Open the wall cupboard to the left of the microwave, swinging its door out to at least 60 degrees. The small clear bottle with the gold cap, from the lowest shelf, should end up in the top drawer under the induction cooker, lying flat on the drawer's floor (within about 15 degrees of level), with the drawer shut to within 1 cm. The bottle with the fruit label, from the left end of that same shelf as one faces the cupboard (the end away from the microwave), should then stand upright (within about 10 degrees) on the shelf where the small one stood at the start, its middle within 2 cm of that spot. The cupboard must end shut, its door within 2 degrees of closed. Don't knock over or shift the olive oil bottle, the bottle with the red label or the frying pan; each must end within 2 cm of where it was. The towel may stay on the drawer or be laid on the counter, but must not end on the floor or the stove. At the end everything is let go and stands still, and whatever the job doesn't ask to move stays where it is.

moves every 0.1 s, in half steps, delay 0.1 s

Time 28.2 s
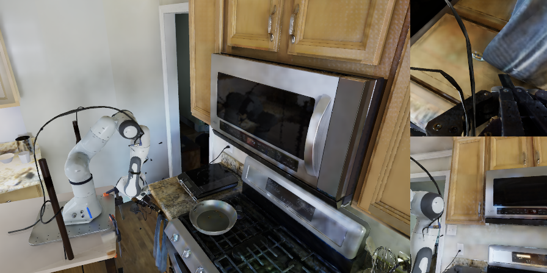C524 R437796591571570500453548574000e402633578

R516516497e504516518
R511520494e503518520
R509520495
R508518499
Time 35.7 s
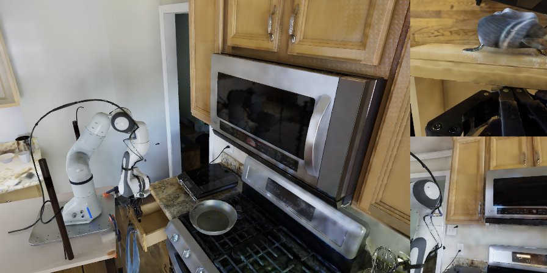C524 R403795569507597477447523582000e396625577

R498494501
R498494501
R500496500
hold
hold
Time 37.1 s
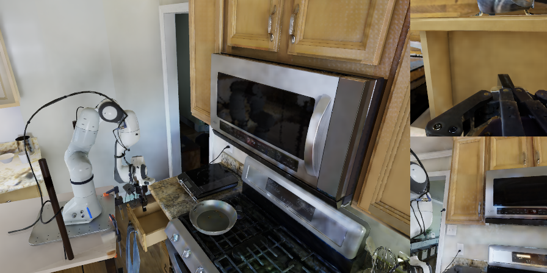C524 R414776581511596474450527582000e377610576

R510422499492496496500
R496464482493498498500
R492490477494500502500
R497498480492500503500
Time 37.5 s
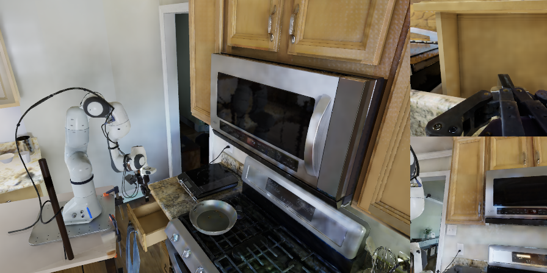C524 R416766584514596475449529581000e366603570

R503500484492500501500
R505498490
R507498496
R509498501
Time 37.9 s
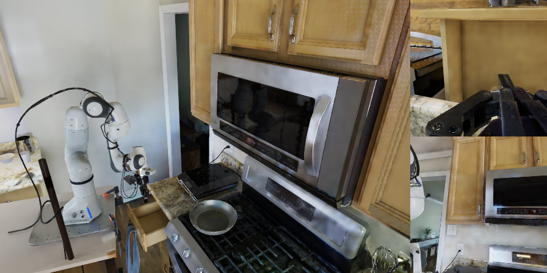C524 R414766581512595472449530580000e366603569

R509498501
R507498502
hold
hold
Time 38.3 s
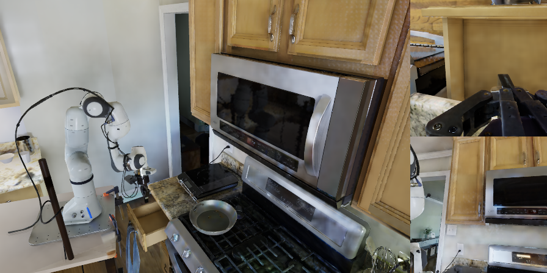C524 R416766581513595471449531580000e366603569

hold
hold
R523460501508502491529
R549420501511502484529
R571382499517504475526
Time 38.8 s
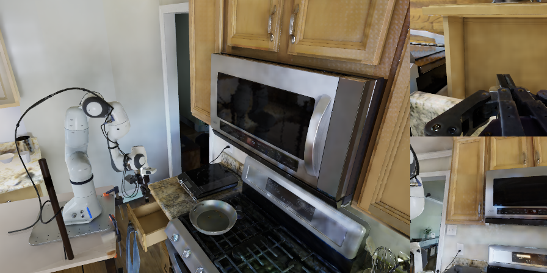C524 R418763582515595473450531581012e363601566

R578358495518502471517
R573350491520502470509
R565352491520502472500
R559356495523500475500
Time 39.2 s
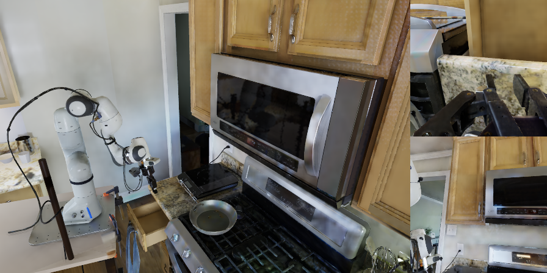C524 R433743582530593480457532585029e349597557

R558360498525500479500
R560362503527498480500
R561364507528498482500
R566366516530496484500
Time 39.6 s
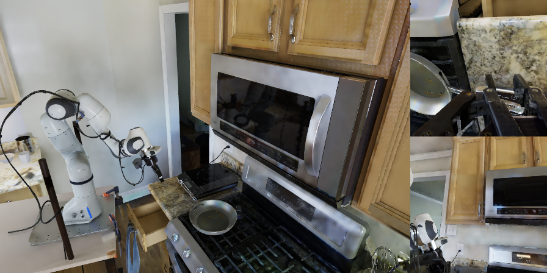C524 R445721581541591491462526589029e335596546

R570366525534494487500
R574368532536492488500
R575370536537490490500
R578370537537490492500
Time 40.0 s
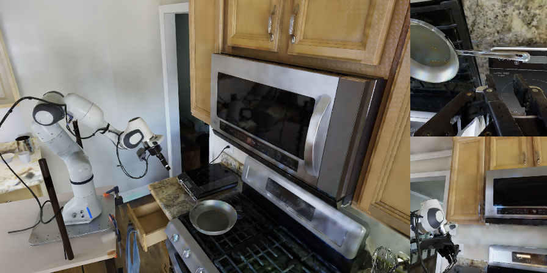C524 R456700584549587506463514592029e328598537

R578372539538488494500
R580372537538488494500
R580372537536490494500
R579370535532492494500
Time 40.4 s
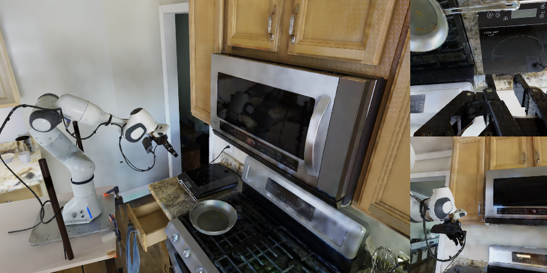C524 R467680588553581525461498592029e330600529

R579370535527494493500
R580368532520496491500
R582368532518498490500
R581366528511502488500
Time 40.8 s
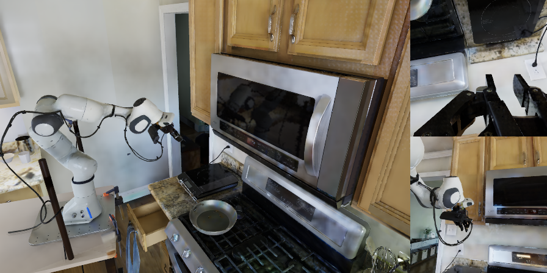C524 R478659592557574535460488591029e333601525

R584366525506506487500e541484547
R585368522499510485500e539478567
R588368523493514485500
R589368525489518485500
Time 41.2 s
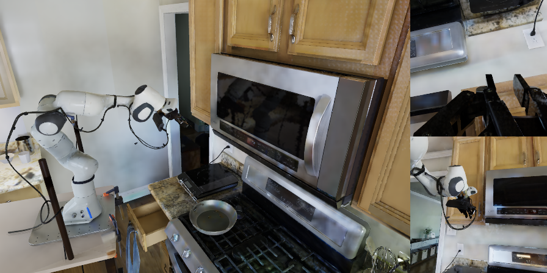C524 R485640593563568537462487591029e335600526

R592368522486522484500
R602380521484524484500
R614392519482526485500
R617450522484522489500
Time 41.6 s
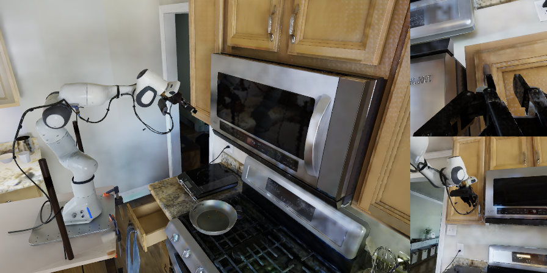C524 R496616596573563528469493595029e340598537

R613498523487516492500
R603534525491510497500
R589540521495508497500
R578530518494504496500
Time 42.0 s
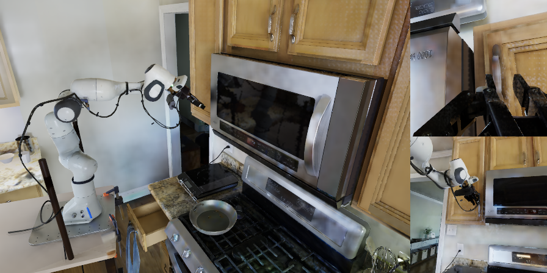C524 R506616598575563522475497597029e347597547

R566522520494500494500
R556516522496498493500
R549512520496498493500
R542510520496498493500
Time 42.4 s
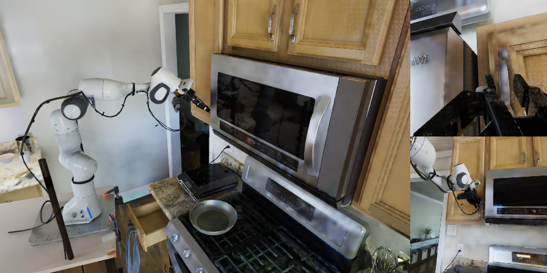C524 R512620598575564520477497597029e352597553

R540508518496498493500
R538510519496496493500
R540512518496496493500
R535510518496498493500
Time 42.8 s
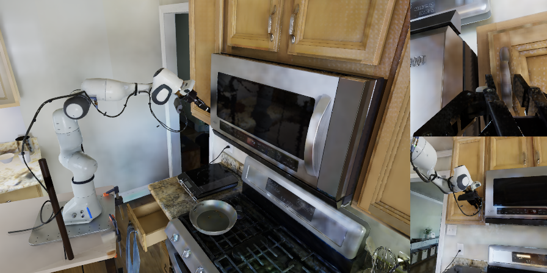C524 R514621599574564520476497597029e354597555

R533508516496498493500
R531504517496498493500
R527502516496498493500
R526502515496498493500
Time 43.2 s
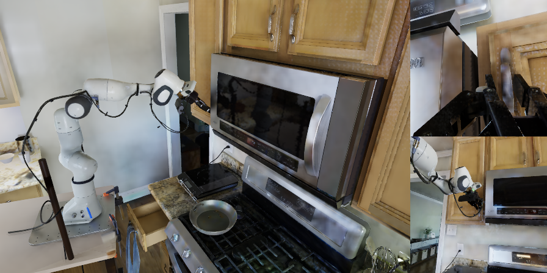C524 R516622599575564520477497597029e355598556

R524502515496498493500
R524502515496498493500
R521502514496498495500
R515502512
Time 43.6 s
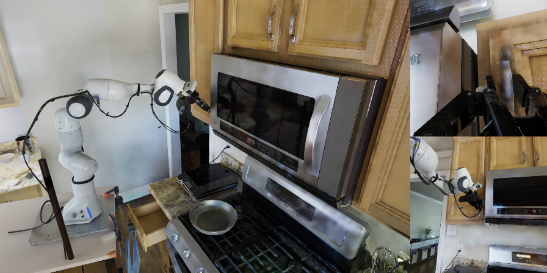C524 R517622600576562520476498597029e356598558

R508500506
hold
R499498496
R497498497
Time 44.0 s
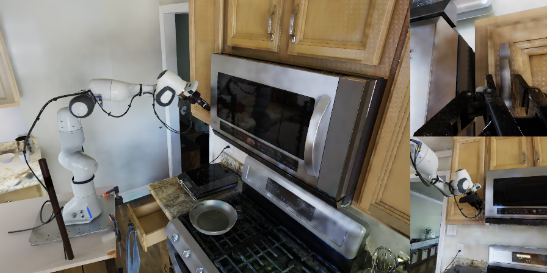C524 R519622601576562519476500597029e357599560

R495500497
R494502500
R494502500
R494502500
R494502500
R494502500
R494502500
R494502500500498500471
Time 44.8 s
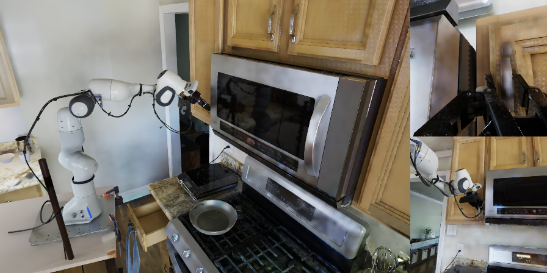C524 R519622601577561519476500597029e357599560

R494502500500498500471
R494502500500498500474
R498504494500500500483
R499504492500500500488
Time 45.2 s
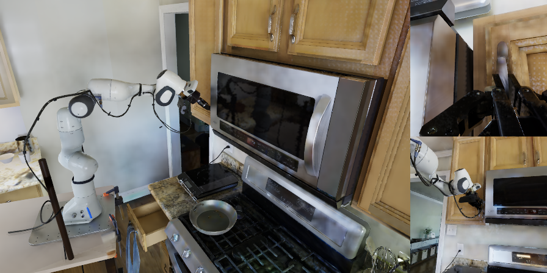C524 R519622602576561520475499597013e357598559

R499504492500500500487
R499504492500500500487
R502504493
R502504493
